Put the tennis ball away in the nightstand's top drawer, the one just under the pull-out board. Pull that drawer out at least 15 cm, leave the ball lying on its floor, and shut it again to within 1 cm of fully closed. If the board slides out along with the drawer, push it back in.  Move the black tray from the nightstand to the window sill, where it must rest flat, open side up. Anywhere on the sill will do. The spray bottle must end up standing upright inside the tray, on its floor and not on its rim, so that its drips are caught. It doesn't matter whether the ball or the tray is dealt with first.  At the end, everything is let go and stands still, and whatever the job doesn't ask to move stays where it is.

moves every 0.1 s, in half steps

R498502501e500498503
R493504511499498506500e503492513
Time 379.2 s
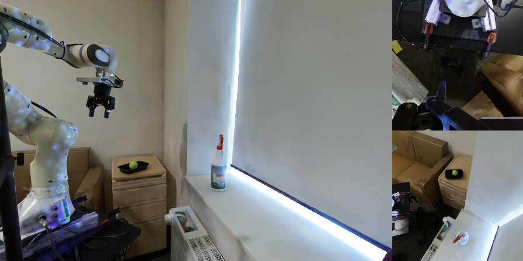C508 R381524482490597479406498534089e343461387

R487510522499496514500e507482528
R478516539498492523500e513472549
R468522558498490533500e518460571
R465528576501488541500e527452595
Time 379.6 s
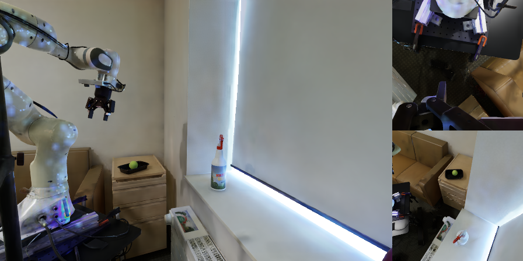C508 R377527486482596478405489530089e345459392

R465530592501488548500e533446618
R465534605504490554500e542446637
R467540619506490560500e553450654
R467546632507492565500e566458669
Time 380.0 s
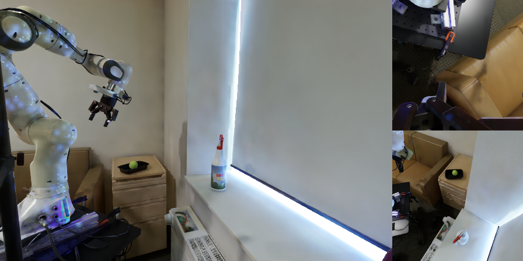C508 R371533499458588478410463524089e350452408

R471554644512496568500e579470682
R478562654515500571500e592484689
R487570662522506573500e603502693
R496578667525512573500e615524691
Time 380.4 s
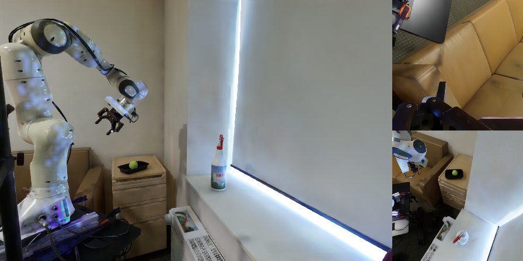C508 R365543519430570486429432519089e362450432

R509588670529520572500e625544685
R521600672534528568500e632566677
R537612670537534566500e637588664
R551622664537542560500e641608651
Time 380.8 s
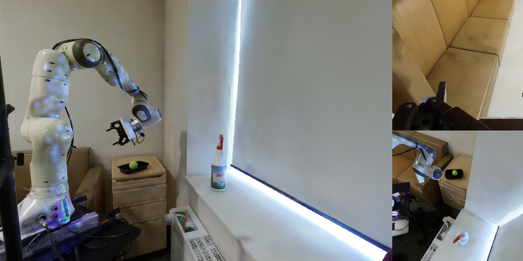C508 R367559542409542507459410514089e380458457

R561634655536548556500e641628635
R571648644535554549500e637644615
R579658629533560543500e632656596
R586668613529564535500e624666577
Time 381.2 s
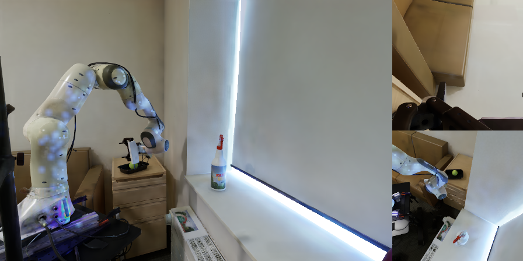C508 R377583561409516538485401506089e399477474

R589674595526566531500e613670557
R588678575522568523500e600672539
R586680559517566517500e587670524
R579678541512564514500e574664511
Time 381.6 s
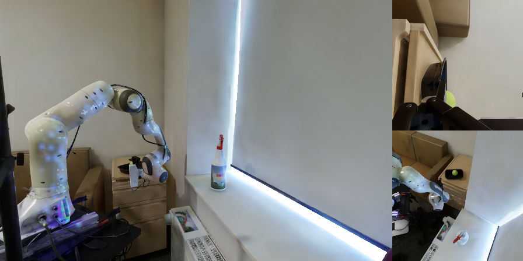C508 R388612570426502567497400500089e413502482

R571670526508562509500e562654500
R564658514505558506500e550642492
R556644505501552504500e540626485
R547624500500546503500e530608483
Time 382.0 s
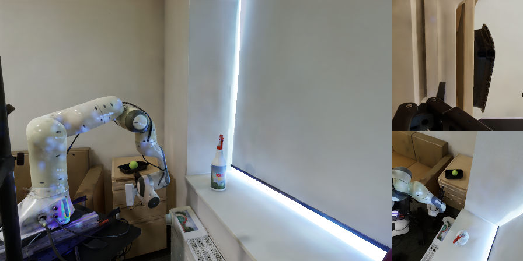C508 R396638569447499585500400499089e420522482

R538602499498538501500e522588482
R533576502499530498500e517566483
R525548505499522498500e511542485
R522520510499516498500e509520489
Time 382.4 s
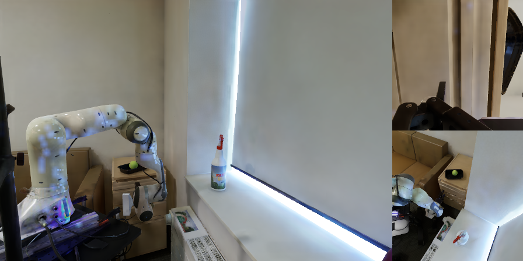C508 R398650567458500591501400500089e421533481

R517504514500510500500
R516496516500508500500
R514494514500508500500
R512496511500508500500
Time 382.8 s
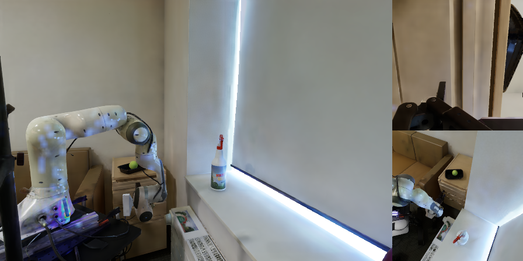C508 R399651568459500591500400500089e422534480

R512498508500508500500
R509498505
R507498502
hold
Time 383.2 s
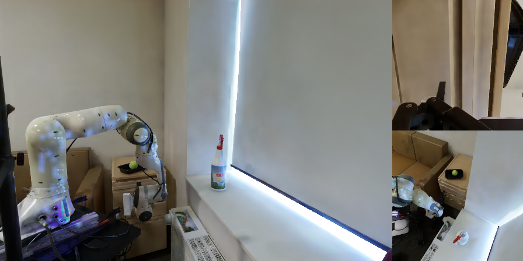C508 R401650569462500592500400500089e422534480

hold
R496500498
R496500498
R496500498
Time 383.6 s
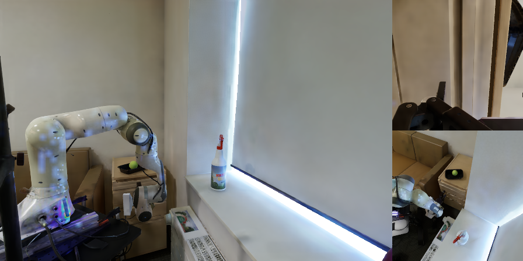C508 R401650569462500593500400500089e423534479

hold
hold
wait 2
R489496527500500500481
R478494555500500500481
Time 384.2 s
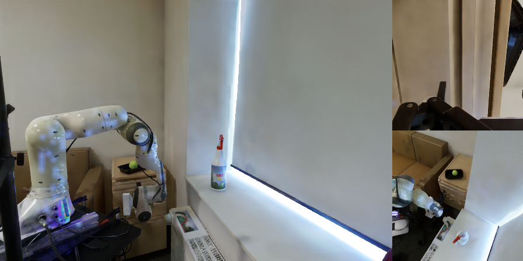C508 R400650570463499593501400500080e422534480

R469494575499500498482
R470498567
R473504559
R479506549
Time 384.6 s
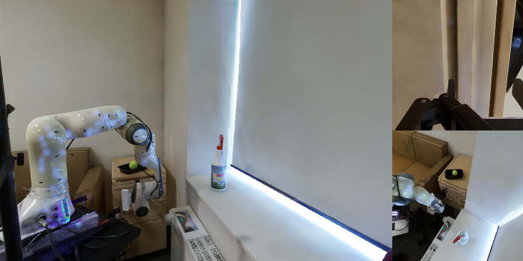C508 R396648578464500593501400500070e420534482

R484508547
R486510546
R488510536
R490512532
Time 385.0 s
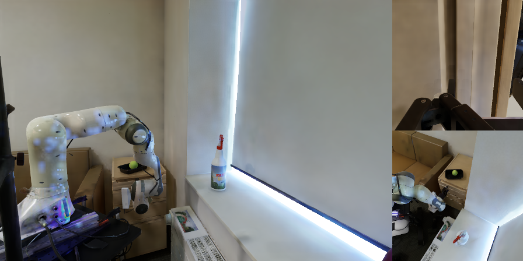C508 R394648583464500593499400500070e418534484

R490512529
R492512530
R490510532
R492508528
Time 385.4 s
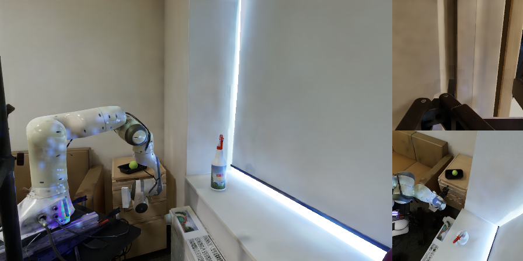C508 R393648586464500593499400500070e417535485

R489508527
R490506529
R491508526
R492508522
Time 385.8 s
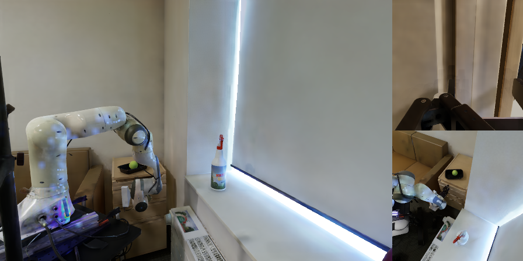C508 R392648588464500593499400499070e417535486

R496510517
R496510514
R497510513
R497510513
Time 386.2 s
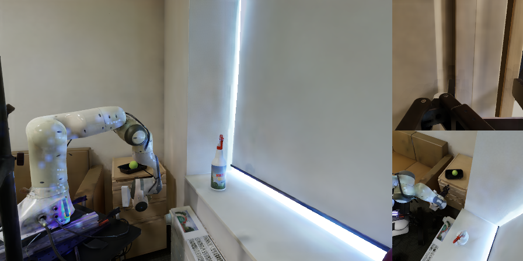C508 R392648589464500593499400500070e416535486

R497510513
R496508508
R500506503
hold
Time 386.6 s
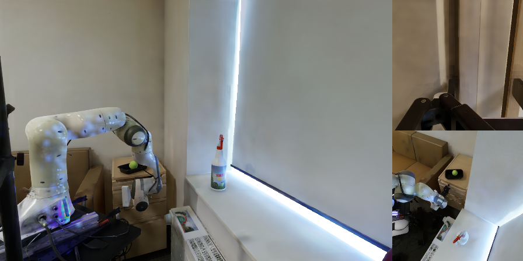C508 R391649590463500593500400500070e415537487

R505500496
R503498497
R500496497
R499496498
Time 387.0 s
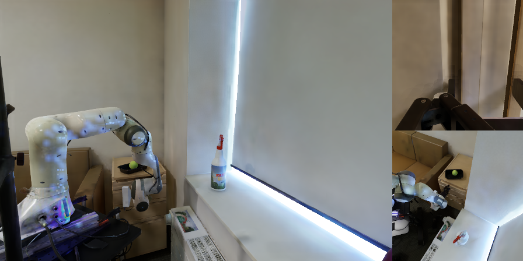C508 R392649590463501593500400501070e415537487

R499496498
R499496498
R499496498
R499496498
R499496498501500502460
R499496498501500502460
R499496498501500502460
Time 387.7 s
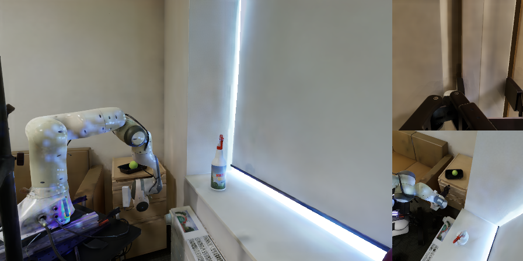C508 R392649590463501593500400501052e415537487

R499494498501500502460
R499494498501500502460
R499494498501500502460
R499494498
R499494498
R499494498
R499494498
R508496478
R517500457
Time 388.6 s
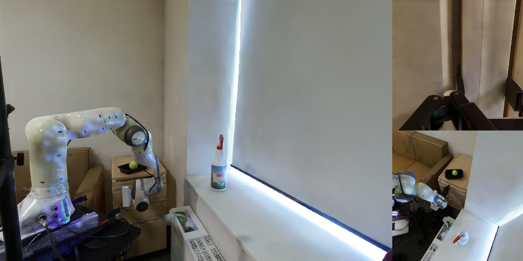C508 R392649590463501593500400501052e415537487

R528498430
R537498407
R544500390
R535500408
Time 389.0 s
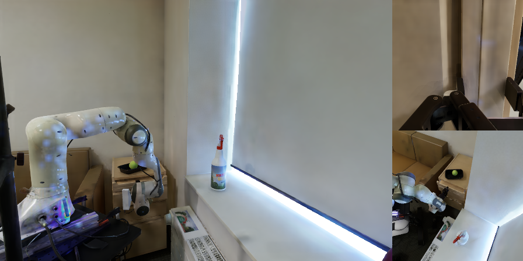C508 R395649581463498593501400498052e417536485

R537500404
R539500403
R541500396
R533500415
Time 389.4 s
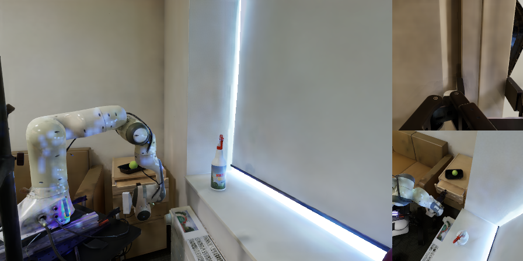C508 R400649570463498593501400498052e421534481

R534500409
R537500404
R541500396
R532500413
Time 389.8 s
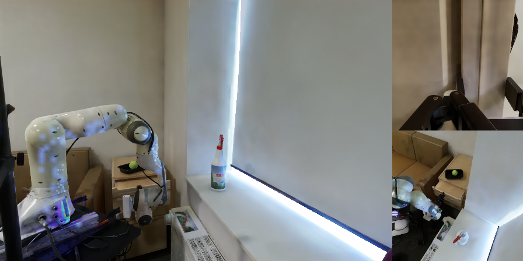C508 R404649560463498593501400498052e424533477

R534500412
R532500416
R530500420
R528500424
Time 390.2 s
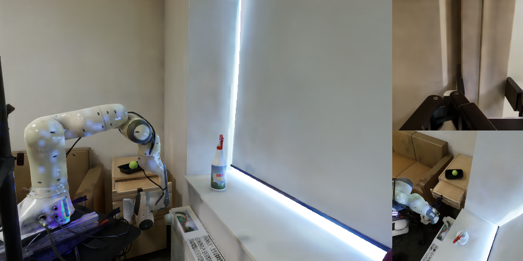C508 R408649551463498593501400498052e427532474

R526500431
R519500445
R512500467
R504500483
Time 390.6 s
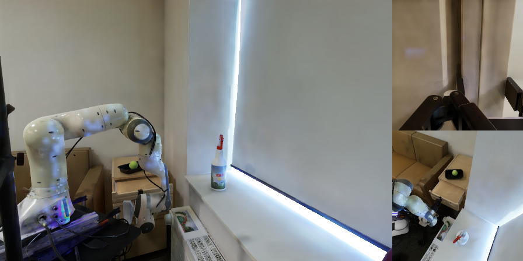C508 R410649546464498593501400498052e428532472

R499500496
R497500500
R495500507
R492500512
R492500512
R492500512
R492500512
R492500512
R492500512
R493500511
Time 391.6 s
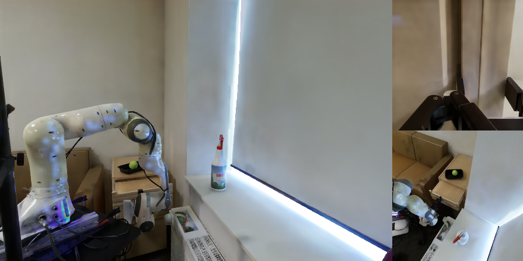C508 R409649547463499593501400499052e428531472

R497500505
hold
R499500496
R501500494
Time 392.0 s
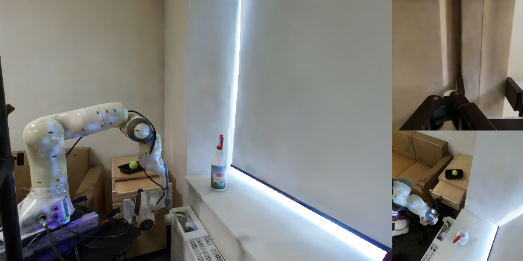C508 R409649549463500593500400500052e428530472

R501500494
R501500494
R501500494
R501500494
R501500494
R501500494
R501500494500498500518
R501500494500498500518
R501500494500498500518
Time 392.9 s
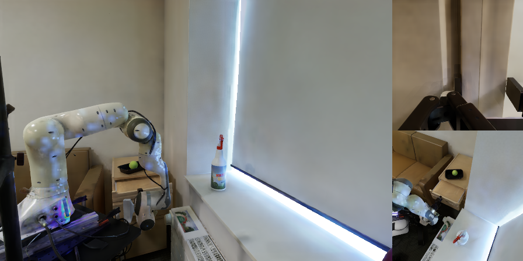C508 R408649548462500592501400501064e428530472

R503500497502500499513
R506502501
R504502502
R503502503
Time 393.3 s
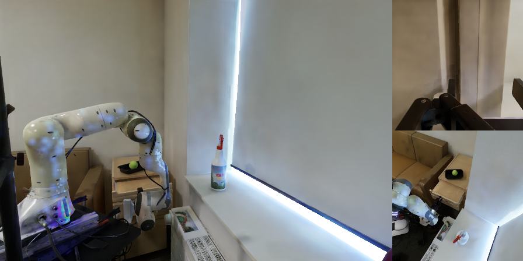C508 R409649547461500592501400500070e429530471

R503504503
R503504503
R503504503
R503504503
R512504480
R521504454499500496500
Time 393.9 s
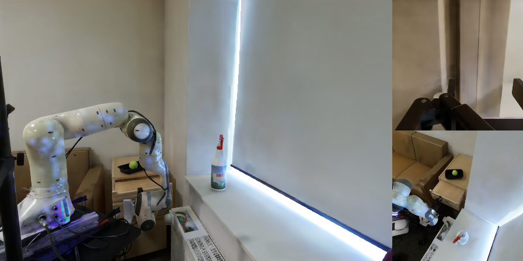C508 R410649547462500592500400500070e429530471

R520504455496492483500
R510500463494484471500
R498494478492476460500
R488490489490472454500
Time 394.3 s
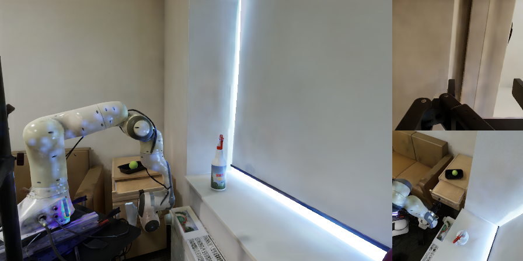C508 R414650541459506591486401500070e429527471

R481492495486468449500
R478494495483466449500
R478494492483466449500
R481496487483468449500
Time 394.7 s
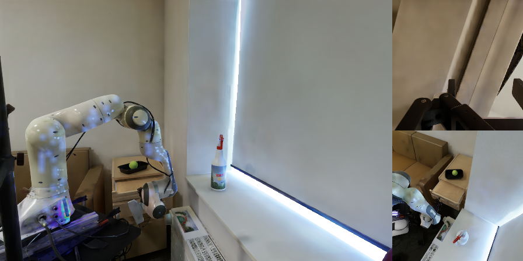C508 R413649542450522584461408501070e424518476

R483496483486468449500
R485498482486470449500
R486498480486470449500
R489498481486470449500
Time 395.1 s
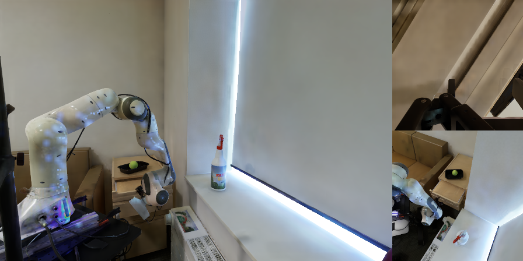C508 R413649542448539576439421499070e417508481

R489496481486470449500
R490494482486470449500
R490492482486470449500
R493492482486470449500
